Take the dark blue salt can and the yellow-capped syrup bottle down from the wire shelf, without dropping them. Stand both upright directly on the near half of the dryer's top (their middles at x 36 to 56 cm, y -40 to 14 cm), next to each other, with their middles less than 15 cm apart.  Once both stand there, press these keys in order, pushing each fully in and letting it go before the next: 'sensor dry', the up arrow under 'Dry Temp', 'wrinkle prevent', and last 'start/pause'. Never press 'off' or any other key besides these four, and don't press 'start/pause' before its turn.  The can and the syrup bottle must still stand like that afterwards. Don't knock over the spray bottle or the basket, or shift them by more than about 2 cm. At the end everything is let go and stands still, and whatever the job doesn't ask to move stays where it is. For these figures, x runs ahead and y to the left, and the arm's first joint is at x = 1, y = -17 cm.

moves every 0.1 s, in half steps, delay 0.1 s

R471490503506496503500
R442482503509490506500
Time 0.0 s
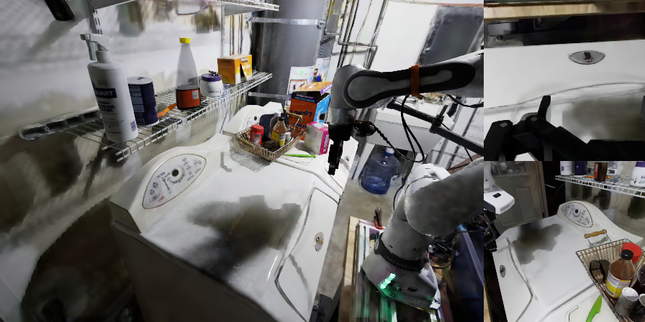C531 R585612418499595470451473417084e666523353

R415472507515486509500
R424474506511488508500
R417470509511492508500
R412468512510494510500
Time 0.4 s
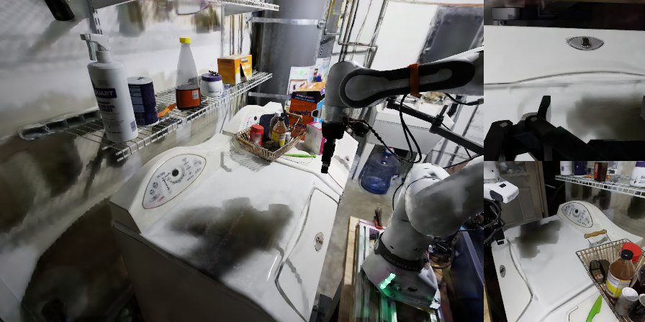C531 R576610418498597475457477412084e665522355

R400464514512494510500
R419470509511496508500
R415470509511496508500
R411470510510496510500
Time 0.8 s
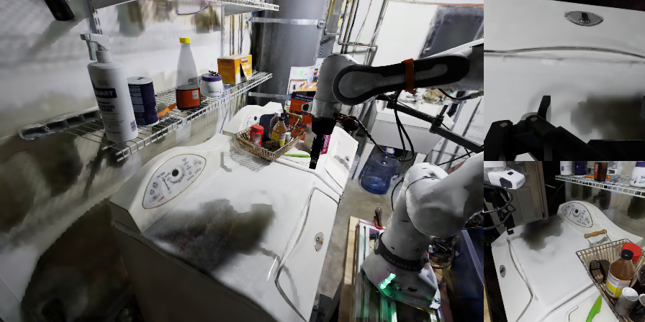C531 R565606419494598481462481409084e662520359

R399466509510496512500
R417472509508498510500
R413472508508500510500
R409470509508500512500
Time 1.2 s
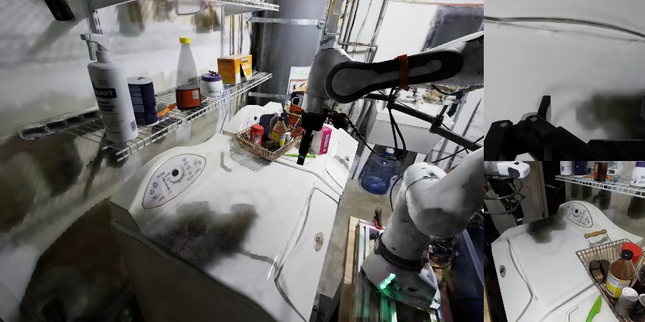C531 R554602420490599487466484407084e659518361

R399466509510500514500
R415472507508500510500
R413472508508502510500
R407470507508502512500
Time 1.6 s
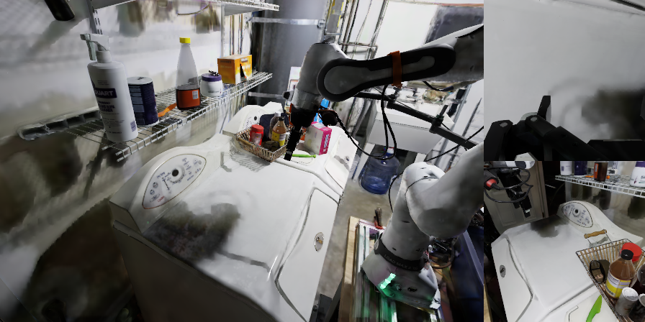C531 R543599421484598492468487406084e654516363

R397466509510502514500
R415472507506502511500
R413472506506502511500
R407470507506502511500
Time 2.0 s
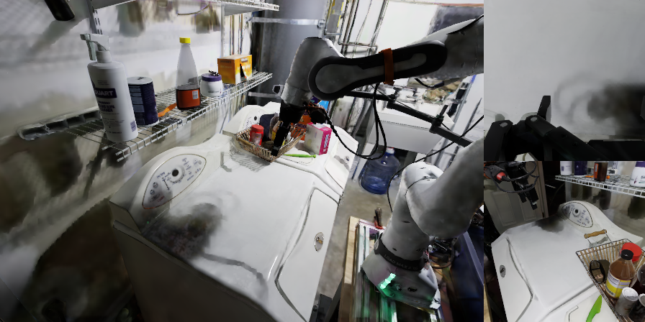C531 R532595421479598497469491405084e649515365

R397466509508502514500
R413474506506504511500
R409474505506504511500
R405472507508504514500
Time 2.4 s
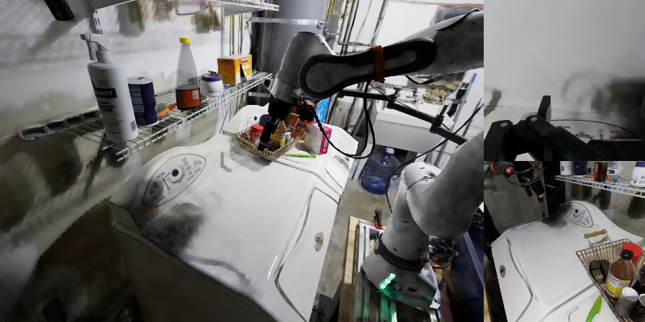C531 R520591422473596502470493405084e644514367

R397466507509504516500
R415472507506504511500
R413470508508504514500
R408466511509506516500
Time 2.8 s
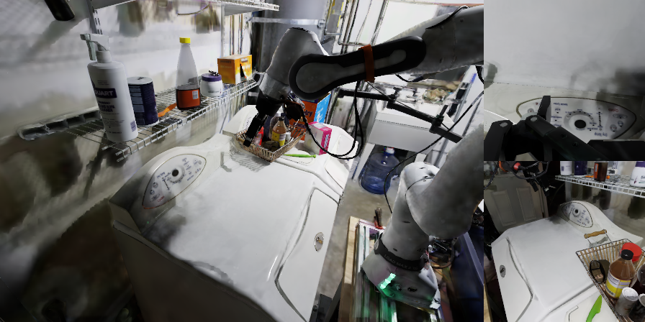C531 R509587423467594506469495405084e638513369

R400460512511508518500
R419470507510506512500
R419466509510506512500
R414462512512506512500
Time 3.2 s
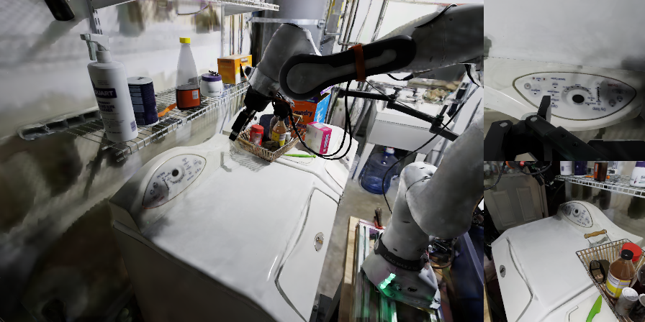C531 R497582423459591511467496406084e633512370

R406454515513506517500
R420462514510506512500
R406450515508502510500
R387436516506498509500
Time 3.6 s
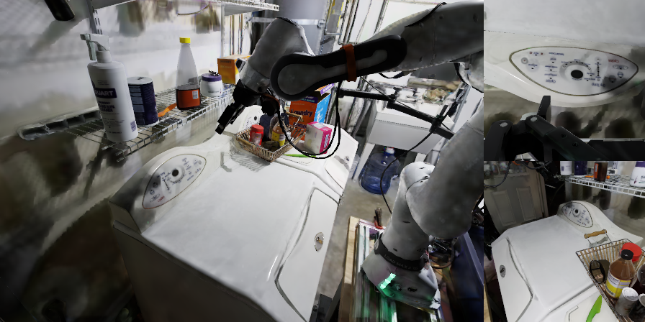C531 R487577424453587516466498406084e627512371

R366416518506496511500
R356408518506496511500
R357402516506496511500
R361400515504498509500
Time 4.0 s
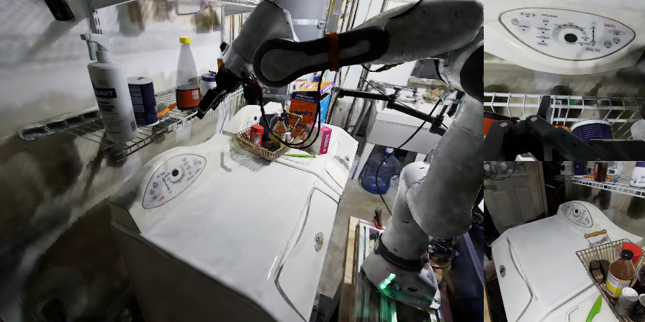C531 R471564425446583517468499405084e618513374

R367394516504498509500
R371390517504498509500
R391408516505498507500
R410428516
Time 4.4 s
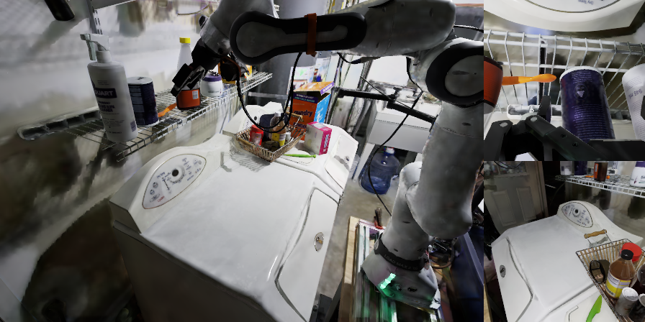C531 R454548426440578518470499404084e605516378

R435456512
R451474511502502498500
R468486508
R479494506
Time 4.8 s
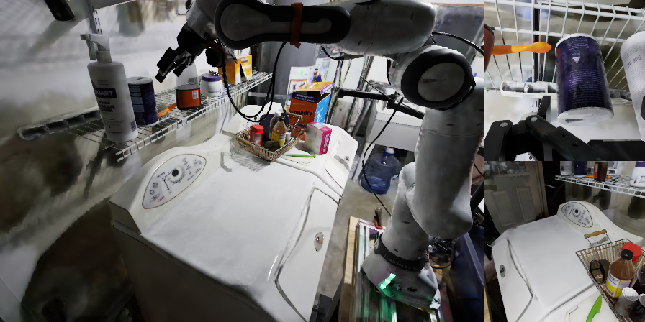C531 R446541427438576518471499404084e597520381

R487496504
R491498502
R493500503
R493500503
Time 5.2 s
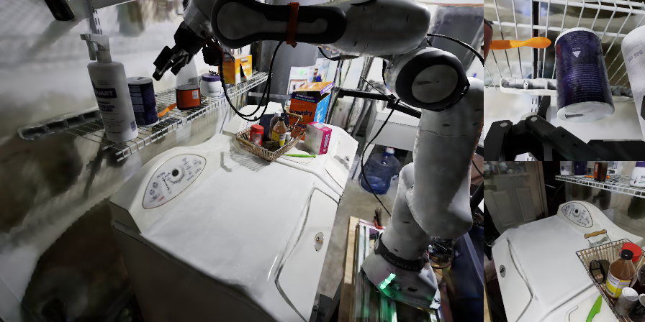C531 R444540427438576518471499404084e595521381

R493500503
R494500501
hold
hold
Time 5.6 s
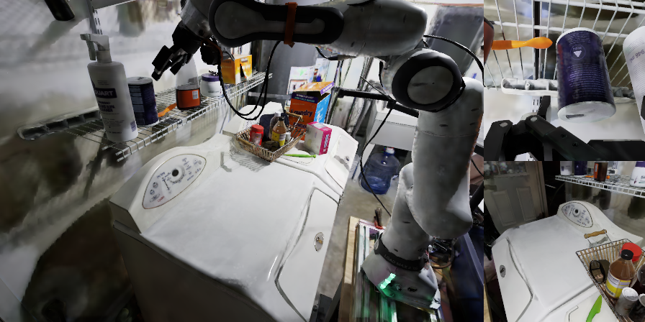C531 R443540427439577519470500405084e594521382

hold
hold
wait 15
R487526504501498506500
R472552507502498511500
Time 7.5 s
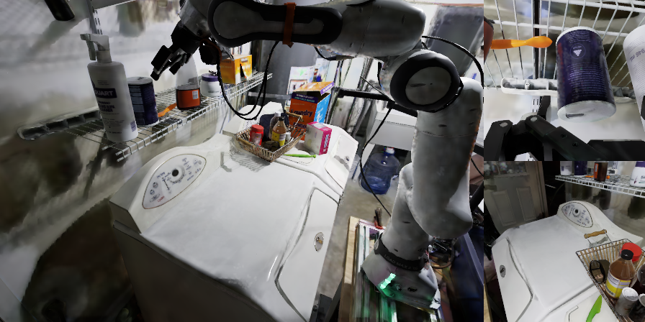C531 R443540428439577519470500405084e593522382

R466560510504498513500
R455572512503498515500
R450572515505498517500
R450564515505498517500
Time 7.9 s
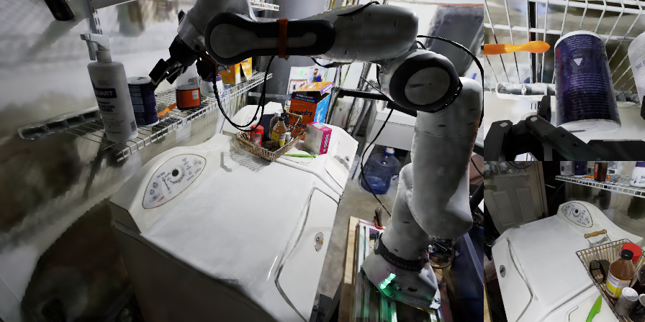C531 R439549428436574520470500404084e592522382

R450550517504500513500
R450534517502500509500
R459516515502500509500
R456502516503500507500
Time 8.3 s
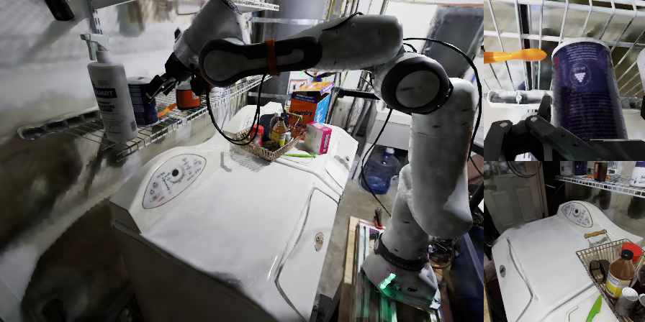C531 R434557430434572520471500404084e589524383

R452494517503500507500
R450492517503500507500
R456494516
R458498517
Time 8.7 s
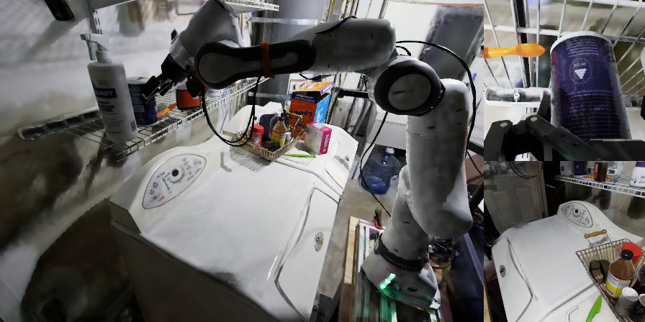C531 R431558430433571520471500404084e587526384

R460498517
R463498515
R463498515
R464498516
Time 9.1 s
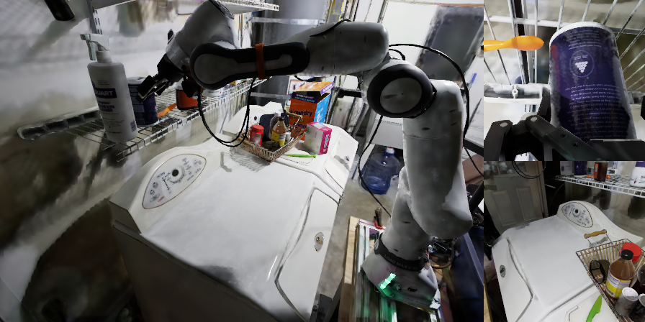C531 R428557431432570520471499404084e584528385

R469498515
R473498513
R478500510
R482500511
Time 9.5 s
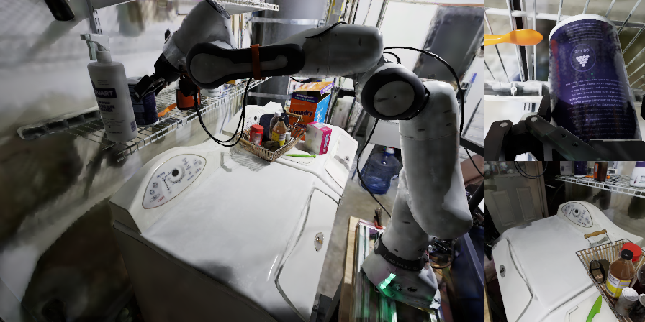C531 R426557432432570521471499404084e582529385

R484500509
R484500509
R486502508
R489502506
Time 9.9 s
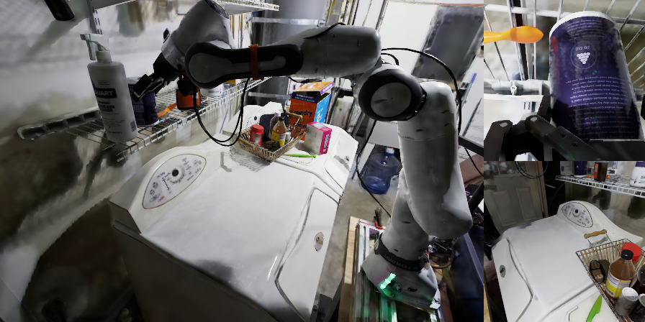C531 R425557432432570521471500404084e581530386

R493502505
R496500501
hold
hold
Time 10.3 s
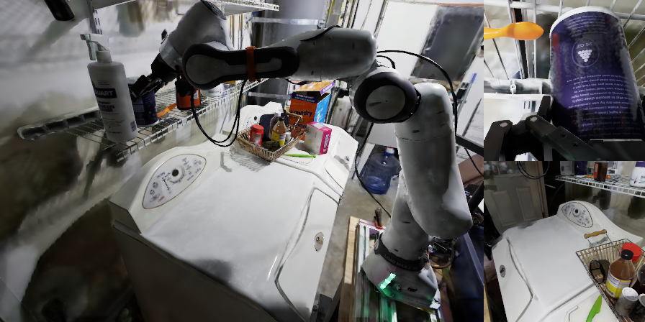C531 R423557433431570521471500404084e579532386

R504498499
R504498499
R504500499
R504500499
R504500499
R504500499
R504500499
R504500499
R504500499
R504500499
R504500499
R504500499
R504500499
R504500499
R504502499
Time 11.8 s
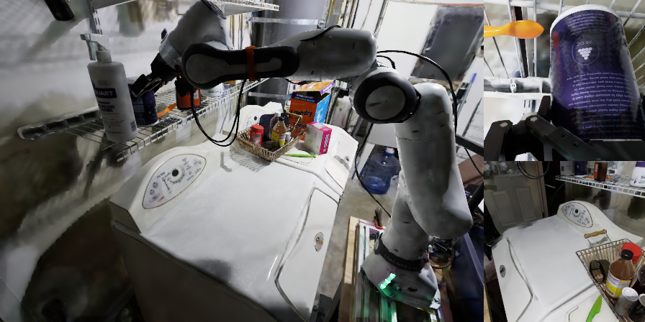C531 R423557433431570521471500404084e579532386

R504502499
R502504498
hold
hold
hold
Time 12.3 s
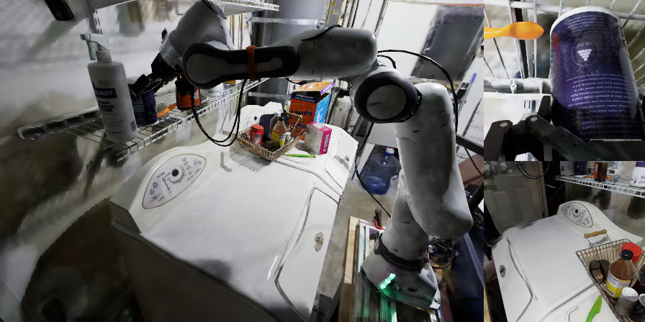C531 R423557433432570521471500404084e579531386

hold
hold
R500498500500500500460
R500498500500500500460
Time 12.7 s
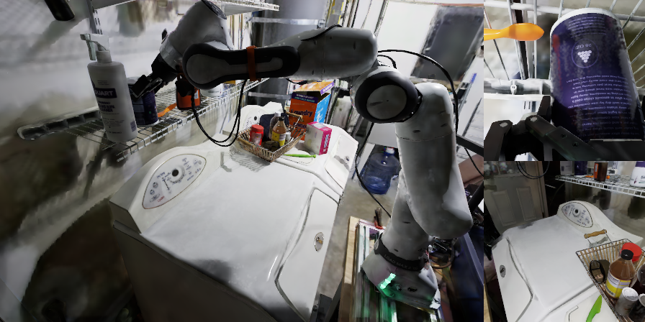C531 R424557433432570521471500404083e579531386

R498500500500500500460
R498500500500500500460
R498500500500500500460
hold
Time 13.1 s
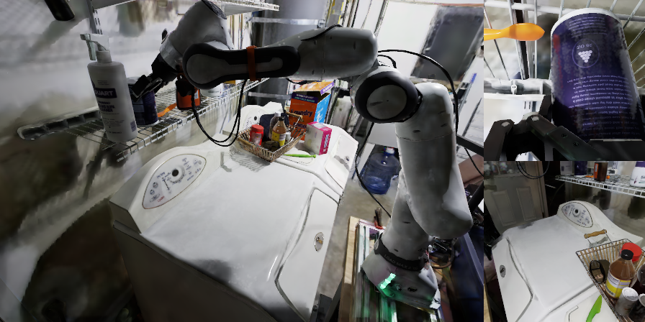C531 R424557433432570521471500404082e580531386

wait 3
R502478498
R504458499
R507450497
R504442499
R501442504
R497448506501500506490
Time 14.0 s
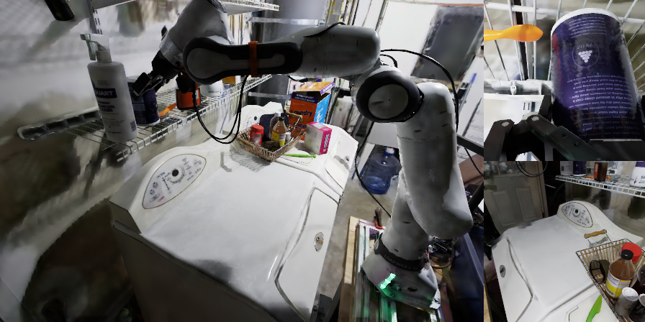C531 R425556432433572520471500404082e580531386

R497456507501500506490
R494460509501500506490
R494464509501500506490
R494464509501500506490
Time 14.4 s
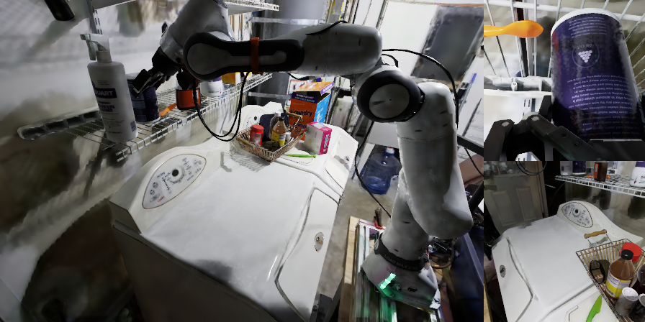C531 R425554432434572520471500404082e580531385

R492464509501500506490
R492464509501500506490
R495468507501500506490
R495480505
